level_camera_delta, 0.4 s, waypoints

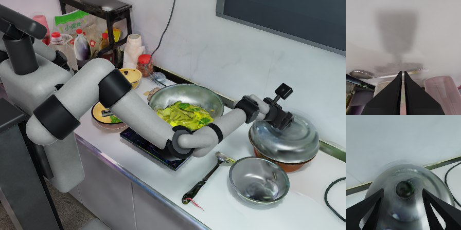R 410 739 894, 76 46 46, 51 0 -86, 69. L -502 917 1300, -22 92 34, -83 0 -55, 5. Camera 949, 1 64 77, 100 -1 0

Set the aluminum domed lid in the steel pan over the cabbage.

R500500500500500500501 L500481505501543501538
